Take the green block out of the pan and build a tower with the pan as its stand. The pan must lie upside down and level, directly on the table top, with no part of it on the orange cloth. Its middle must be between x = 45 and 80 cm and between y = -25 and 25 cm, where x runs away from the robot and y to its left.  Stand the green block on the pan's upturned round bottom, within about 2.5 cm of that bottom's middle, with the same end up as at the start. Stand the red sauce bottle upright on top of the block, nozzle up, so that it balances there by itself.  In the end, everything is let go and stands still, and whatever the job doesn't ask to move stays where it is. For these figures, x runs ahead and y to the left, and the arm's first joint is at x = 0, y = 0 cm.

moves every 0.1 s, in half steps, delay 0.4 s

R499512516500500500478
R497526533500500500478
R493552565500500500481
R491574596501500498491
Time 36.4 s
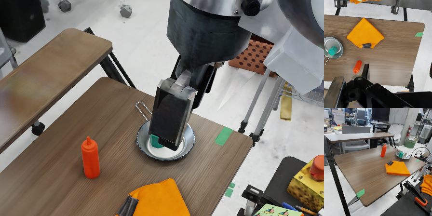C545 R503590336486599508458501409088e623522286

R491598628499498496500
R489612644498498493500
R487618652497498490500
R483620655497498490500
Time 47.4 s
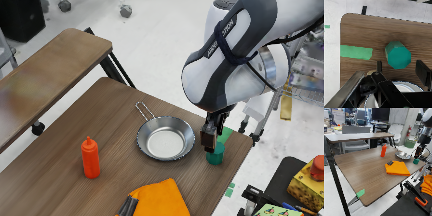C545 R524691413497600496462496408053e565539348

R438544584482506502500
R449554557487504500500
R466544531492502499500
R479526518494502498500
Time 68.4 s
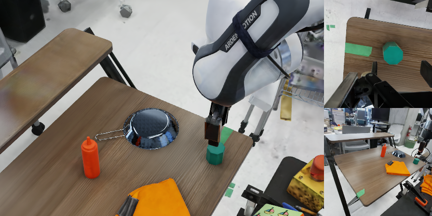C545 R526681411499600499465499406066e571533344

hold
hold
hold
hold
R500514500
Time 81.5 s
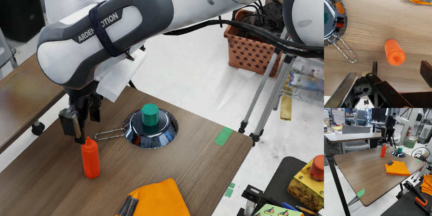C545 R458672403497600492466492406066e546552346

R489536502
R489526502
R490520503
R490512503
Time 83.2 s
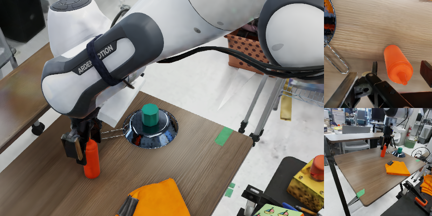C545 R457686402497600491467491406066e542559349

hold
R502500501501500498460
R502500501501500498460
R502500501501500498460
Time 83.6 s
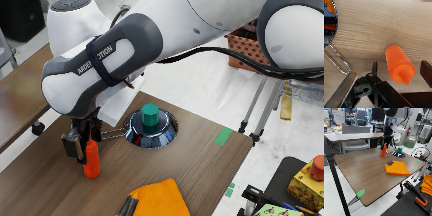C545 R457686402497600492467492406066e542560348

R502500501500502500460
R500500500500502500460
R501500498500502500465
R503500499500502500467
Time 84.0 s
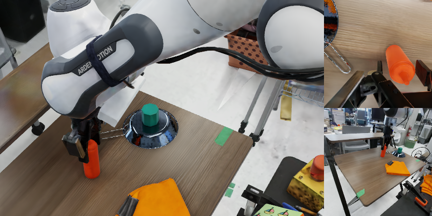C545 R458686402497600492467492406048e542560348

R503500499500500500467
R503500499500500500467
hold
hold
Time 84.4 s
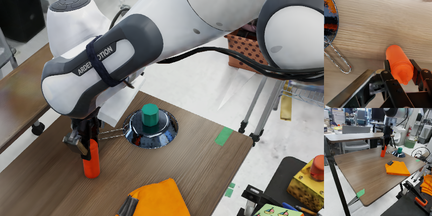C545 R458686402497600492467492406033e542560348

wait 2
R501482498
R503464499
R507428504
R512396508
R538372530
R566362550
R596390577
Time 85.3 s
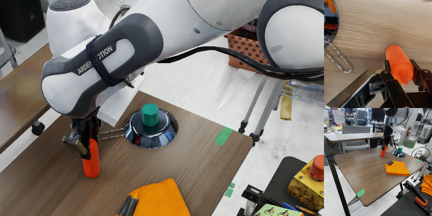C545 R457685403497600493466492406033e543559348

R618422595494496498490
R630456601494494498490
R630476601494494500490
R614492587494494500490
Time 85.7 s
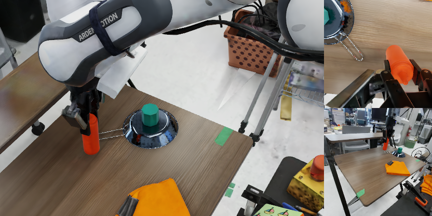C545 R460670409497600495465494407033e547553347

R595500574493494502490
R559516543493492502490
R530532518492492504490
R506530500492492504490
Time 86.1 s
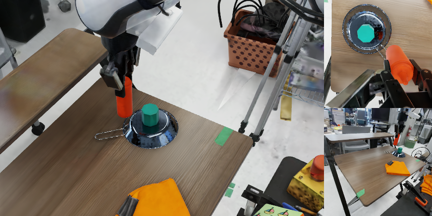C545 R478663428498600496464495407033e554549351

R494520494494494504490
R489506496496494505490
R485498499498494506490
R485494501497494508490
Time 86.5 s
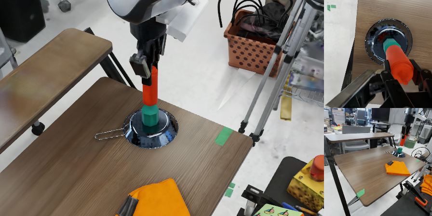C545 R490665436500600495464495407033e558549355

R485494499497494508490
R487496500496496505490
R490496499
R494498500
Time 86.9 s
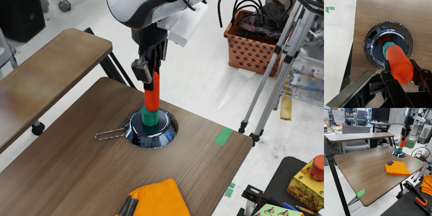C545 R490668436500600494464494407033e558551355

hold
hold
R503504497
R505502497
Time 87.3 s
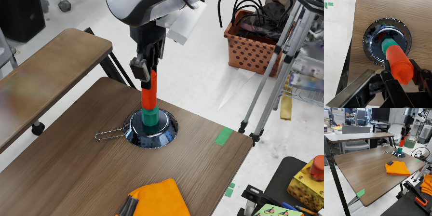C545 R489667436498600494467493406033e558551355

R503500497
hold
hold
hold
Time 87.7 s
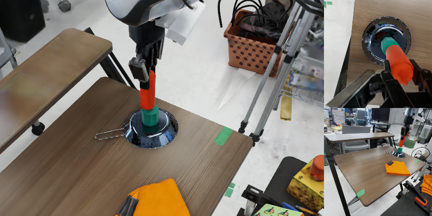C545 R488667436498600493467493406033e557551356

hold
hold
R502508501
R504518501
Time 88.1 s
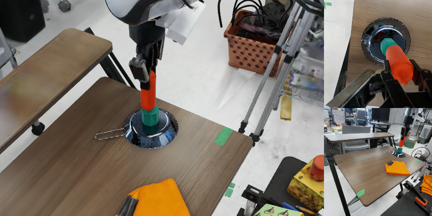C545 R488667436498600492467492406033e557551356

R504524501
R503526503
R501520504
R498512506
R496506507
R495502509
R495502509
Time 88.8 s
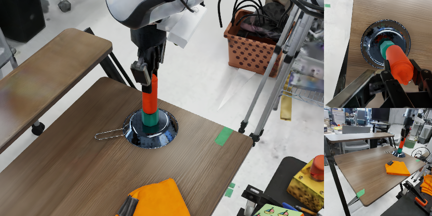C545 R489670435499600491466491406033e557552357

R496502507
R496502507
R497504503
hold
hold
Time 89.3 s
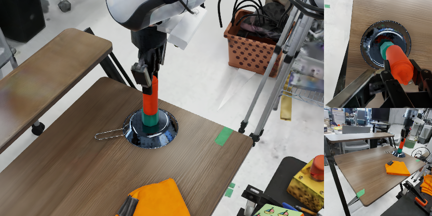C545 R489670435499600491466491406033e557553357

hold
hold
hold
R503502499500500500533
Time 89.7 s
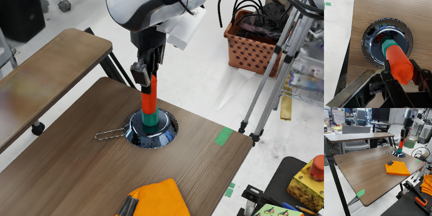C545 R489670436498600492466492406033e557553357

R503502499500500500533
R503500499500500500533
R503500499500500500526
R503498499500500500517
R503498499500500500508
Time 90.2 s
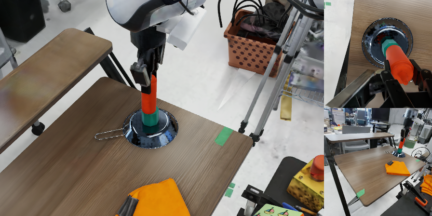C545 R489670436498600492466492406033e557553357

R503498499
R503498499
R503496499
R503496499
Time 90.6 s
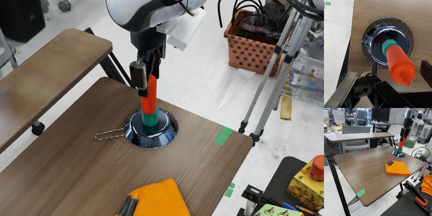C545 R489671436498600492466492406066e557553357

R503496499
R503496499
R501496498
R503482499
R502466501
R504436501
R506410502
R515384488
R523366476
R535380453
R546402431
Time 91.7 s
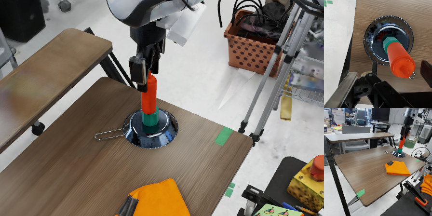C545 R488667437497600494466493406066e558551356

R548434426
R546458427
R533478446
R520490465
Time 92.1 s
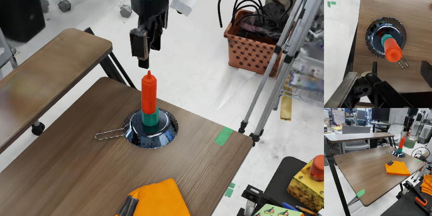C545 R490649436497600494467494406066e562543351

R509496480
R502500488
R499498496
hold
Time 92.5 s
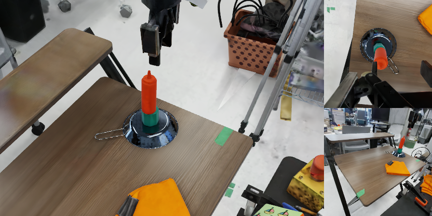C545 R496642428498600494467493406066e567535344

R497496501
R497496501
hold
hold
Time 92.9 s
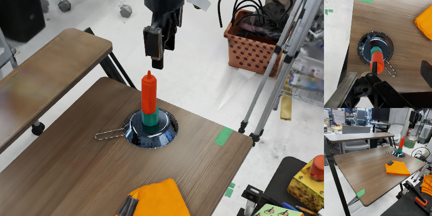C545 R497642426498600492467492406066e567534343

hold
hold
hold
hold
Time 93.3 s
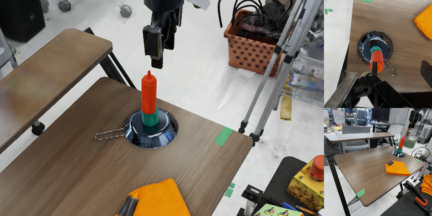C545 R497642426498600492467492406066e568534343

hold
hold
hold
hold
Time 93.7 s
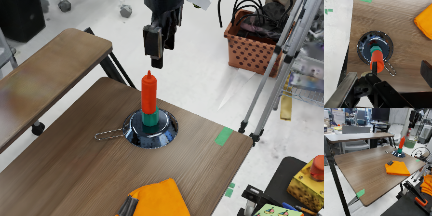C545 R497642426498600492467492406066e568534343

hold
hold
hold
hold
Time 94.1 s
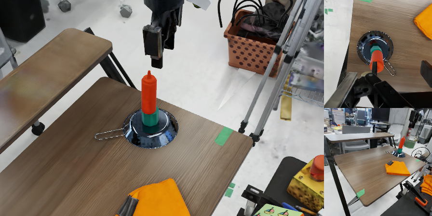C545 R497642426498600492467492406066e568534343

done
